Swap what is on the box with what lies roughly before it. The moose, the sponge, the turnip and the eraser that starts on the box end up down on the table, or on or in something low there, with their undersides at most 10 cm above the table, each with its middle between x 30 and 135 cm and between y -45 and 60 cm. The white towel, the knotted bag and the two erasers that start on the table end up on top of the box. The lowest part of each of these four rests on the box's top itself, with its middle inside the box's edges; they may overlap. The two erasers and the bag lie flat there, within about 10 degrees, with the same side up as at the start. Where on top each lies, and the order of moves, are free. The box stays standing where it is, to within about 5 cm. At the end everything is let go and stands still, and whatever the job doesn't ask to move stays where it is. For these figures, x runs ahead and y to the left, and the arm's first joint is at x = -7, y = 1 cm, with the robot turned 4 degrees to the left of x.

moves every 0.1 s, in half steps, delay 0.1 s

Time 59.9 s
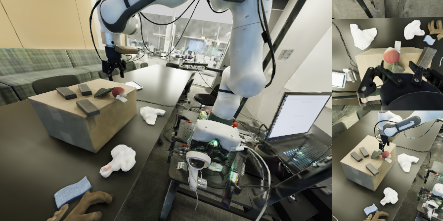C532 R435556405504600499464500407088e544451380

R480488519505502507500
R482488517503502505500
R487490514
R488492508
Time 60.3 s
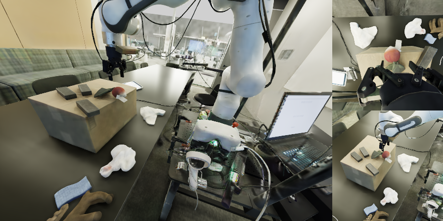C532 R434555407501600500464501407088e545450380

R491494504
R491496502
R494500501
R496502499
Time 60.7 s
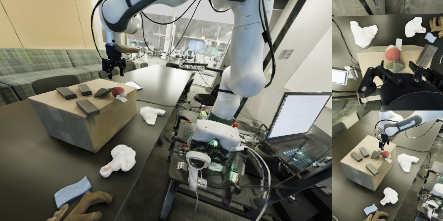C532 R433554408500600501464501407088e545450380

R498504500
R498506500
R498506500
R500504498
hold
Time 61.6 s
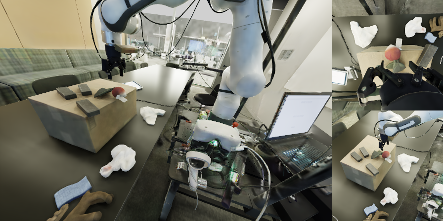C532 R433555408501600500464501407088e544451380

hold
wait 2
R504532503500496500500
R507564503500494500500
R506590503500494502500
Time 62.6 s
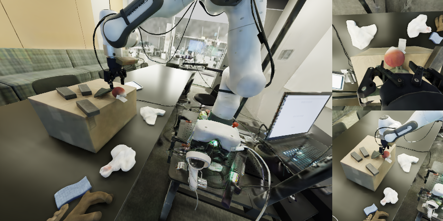C532 R434572408503600501464502407088e539455381

R500544502499494506500
R500528502499494506500
R502520500499494506500
R502514500499494506460
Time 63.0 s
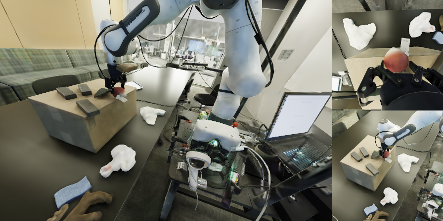C532 R434577408503600501464502407088e536457382

R502512500499494506460
R502510500499494506460
R502508500499494506460
R502508500499494504460
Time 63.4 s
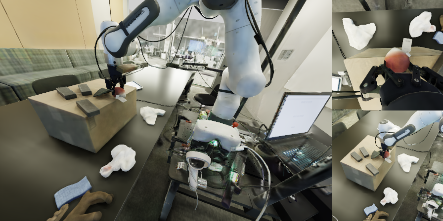C532 R433578408503600501464502407073e536457382

R502508500499494504460
R502508500499494504460
R502508500499496504490
R504506499
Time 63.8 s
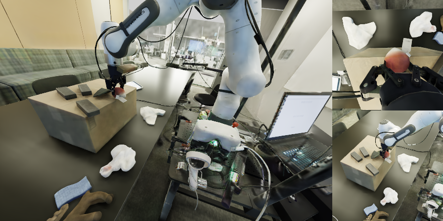C532 R433578408502600501466502406073e536457382

R504506499
R504506499
R504506499
R504506499
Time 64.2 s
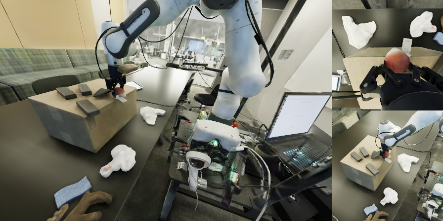C532 R433578408501600501466502406073e537456381

R509480498
R515452497
R554422492500504502490
R595394484
R646394473498508500490
R680404466498510498490
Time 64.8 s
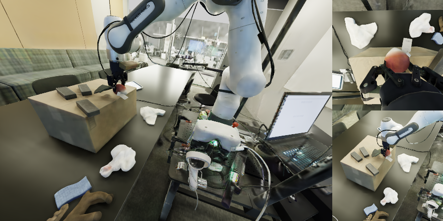C532 R437571408500600502465501406073e543452380

R701444460498512498490
R710482457498514498490
R697532459500516500490
R680568466502516502490
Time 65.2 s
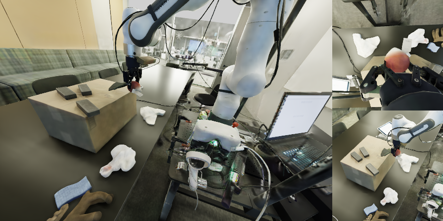C532 R466565404502600500461501408073e564442376

R646606473502516502490
R616630482502516502490
R573648492502516502490
R541660500502514500490
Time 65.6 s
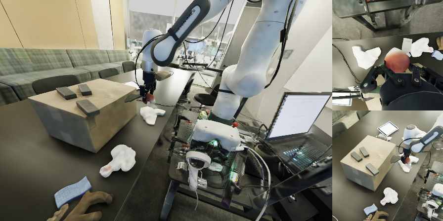C532 R484581400501600500457500410073e570441375

R505670507502514500490
R479678512500514498490
R462684515500514498490
R448688516498512498490
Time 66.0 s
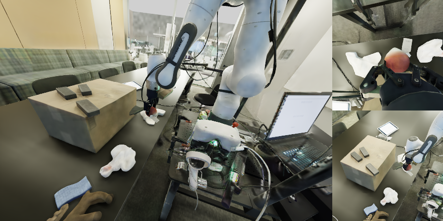C532 R488607401500600501454501411073e550449380

R444676514498510498490
R447662508496508499490
R456632504496508499490
R465606503496508501490
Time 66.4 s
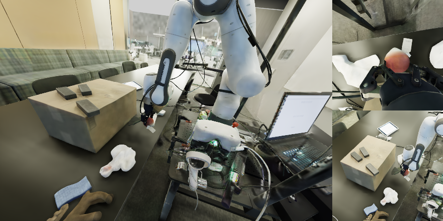C532 R485628402501600502453502412073e531462384

R469576500496508501490
R472556499498506502490
R476538497497506504490
R478528496497506504490
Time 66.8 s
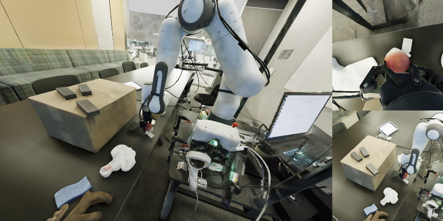C532 R483641403502600502452503412073e522473387

R481522494496506501490
R483516495496506501490
R483512495496506501490
R483510495496506501490
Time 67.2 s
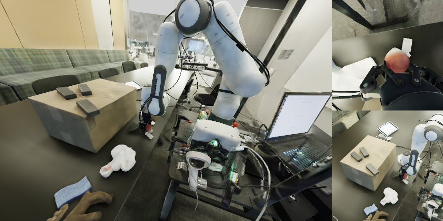C532 R483643403501600502452503412073e520476387

R483508495496506501490
R483508495496506501490
R485508493496506501490
R485508493496506501490
R489508494496506501490
R493506497
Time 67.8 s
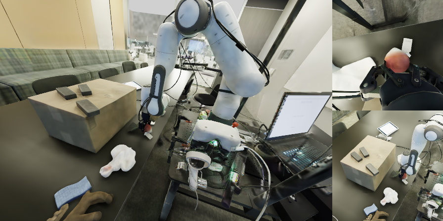C532 R481643403501600502451502413073e520476388

R496506497
R498506498
R498506498
R498506498
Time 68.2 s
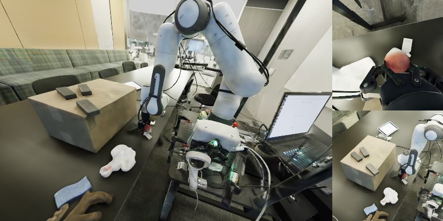C532 R481643403500600501449501414073e520476389

R499506496500498498516
R501504496500498498516
R501500496500498498516
R501494496500498498511
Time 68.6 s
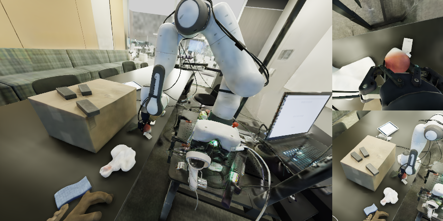C532 R480643402500600501450501414088e520476389

R500464498
R502434500
R504388509500492500500
R511346518502484500500
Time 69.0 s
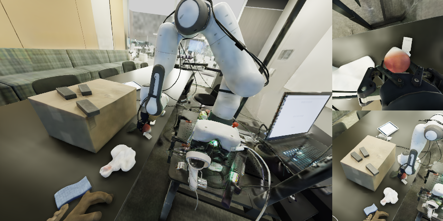C532 R478640403499600501450500413089e523473388

R520318543502470502461
R530306565504460503461
R538320597503450505464
R541338614505446507475
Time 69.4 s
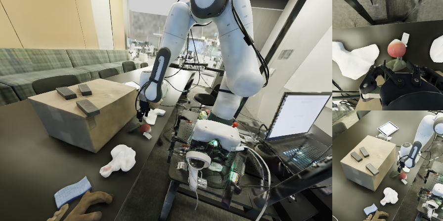C532 R475621410496600501462500407070e533461388

R542380630505442507486
R540416640505440507500
R540462642503440507500
R531496645500440508500
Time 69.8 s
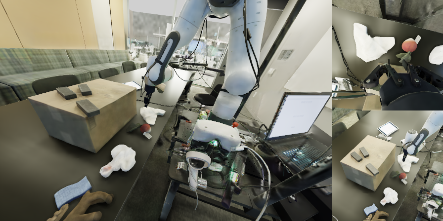C532 R478603434489599502493501400050e549453396

R525528643498442508500
R521554645497444507500
R520570628495452507500
R519576614495460505500
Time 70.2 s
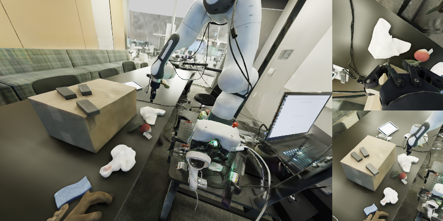C532 R484608457485599499521502402050e553457409

R509556571495474503500
R497532534496484501500
R489508506496490501500
R489494494498492500500
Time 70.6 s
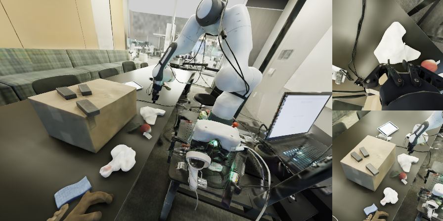C532 R485616467483598496530501405050e553465420

R495488493498494500500
R503490494
R509490498
R508492500
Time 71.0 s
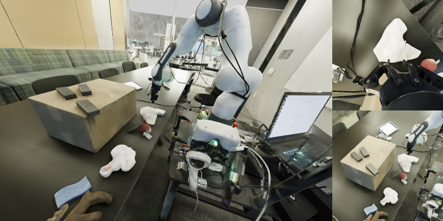C532 R484616466483598494532500405050e553465420

R508492500
R505492497
R505494497
R503496496
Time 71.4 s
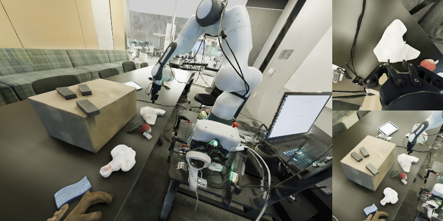C532 R484615466483598494532500405050e554465420

R505500495
R505500495
R505502495
hold
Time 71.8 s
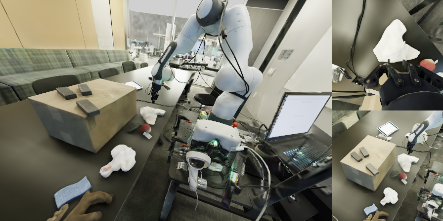C532 R484615466483598494532500405050e554464420

hold
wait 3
R507518507502504500500
R516536511502510500500
R512556511502508500500
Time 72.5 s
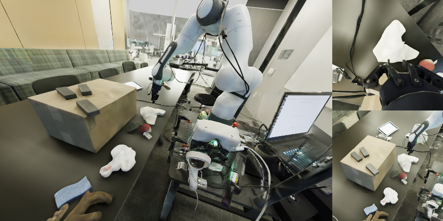C532 R485615465483598494532500405050e554465420

R504572509502508500500
R493588507500506500500
R483598505
R478594510
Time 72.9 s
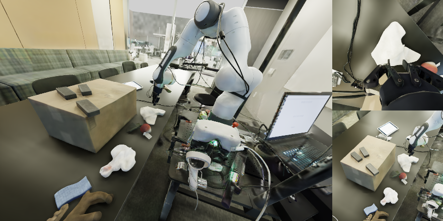C532 R488623464483598494530499405050e552469424

R473590513
R475578515
R476568518
R482552519
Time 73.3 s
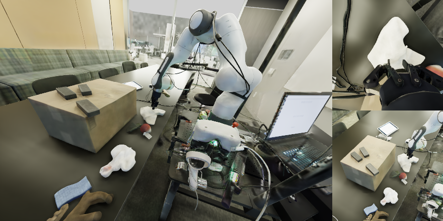C532 R486633463483598494530499405050e549475427

R484540519
R488532518
R489526516
R489526514504504499460
